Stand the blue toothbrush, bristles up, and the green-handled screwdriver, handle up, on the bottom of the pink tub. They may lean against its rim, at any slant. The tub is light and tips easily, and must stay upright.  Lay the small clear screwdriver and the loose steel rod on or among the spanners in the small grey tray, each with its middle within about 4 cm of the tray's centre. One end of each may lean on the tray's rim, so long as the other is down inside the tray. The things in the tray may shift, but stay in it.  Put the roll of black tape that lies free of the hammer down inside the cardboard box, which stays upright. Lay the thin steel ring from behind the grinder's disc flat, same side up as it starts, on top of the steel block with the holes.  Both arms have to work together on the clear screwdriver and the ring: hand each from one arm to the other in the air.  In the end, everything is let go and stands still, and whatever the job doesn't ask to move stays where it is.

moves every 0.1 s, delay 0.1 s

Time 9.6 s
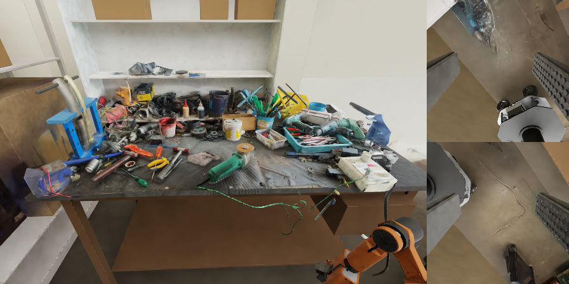C530 R578680330484598513559499581073e623643266 L303691284494600504556500583072e362641236 E500530

R500482500e500482501 L500482500e501482499
R500482500e500482501 L500482500e501482500
R500482500e500482501 L500482500e501482500
R500482500e500482500 L500482500e501482499
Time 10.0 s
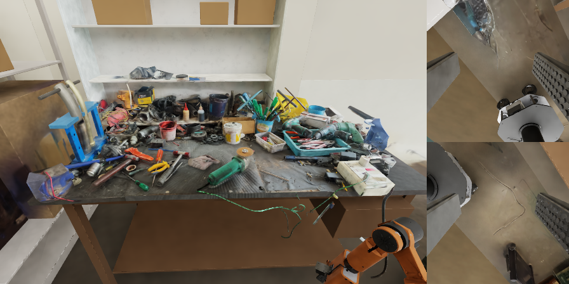C529 R579682327484598512559500581073e623646263 L304693281494600504556500583072e363643234 E500530

R500482500e500482500 L500482500e501482499
R500482500e500482500 L500482500e501482499
R500482500e500482501 L500482500e501482499
R500482500e500482501 L500482500e501482499
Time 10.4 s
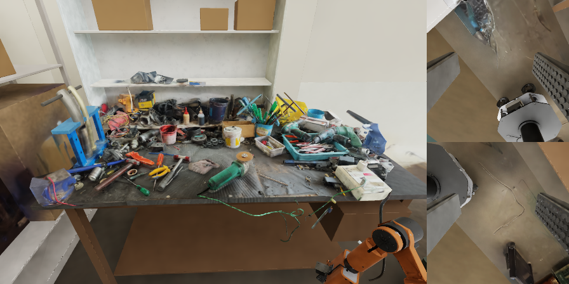C530 R582683331484598512559500581073e626647267 L307694284494600504556500583072e366644237 E500530

R500482500e500482501 L500482499e501482500
R500482500e499482501 L500482499e501482500
R500482500e499482501 L500482500e500482499
R500482500e500482501 L500482500e500482499
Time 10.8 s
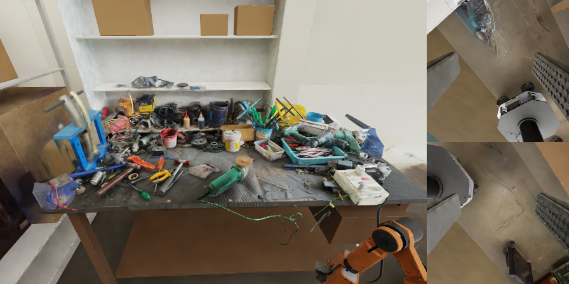C530 R580682329484598512559500581073e624645265 L305692283494600504555500583072e364643236 E500530

R500482500e500482501 L500482500e501482500
R500482500e500482501 L500482500e501482500
R500482500e500482500 L500482500e501482500
R500482500e500482500 L500482500e500482500
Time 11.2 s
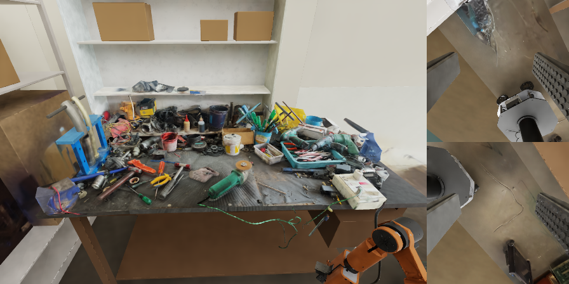C530 R580684330484598512559500581073e625648266 L305695284494600504556500583072e364645237 E500530

R500482500e500482501 L500482500e500482499
R500482500e500482500 L500482500e500482500
R500482500e500482500 L499482500e501482500
R500482500e500482500 L499482500e500482500
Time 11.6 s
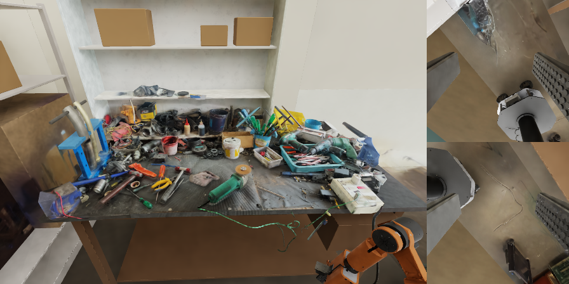C530 R580682329484598512559500581073e625646265 L305693282494600504555500583072e364643235 E500530

R500482500e500482500 L500482500e501482499
R500482500e500482500 L500482500e501482499
R500482500e500482500 L500482500e501482500
R500482500e500482500 L500482500e501482500
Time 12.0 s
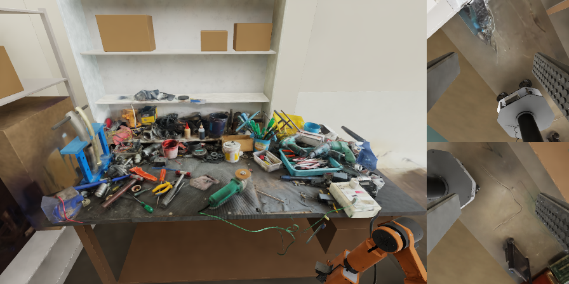C529 R579676328483598512558500582073e625640265 L305687277494600504554500584072e365637231 E500530

R500482500e500482501 L500482500e500482499
R500482500e500482500 L500482500e500482499
R500482500e500482501 L500482500e501482500
R500482500e500482500 L500482500e501482500
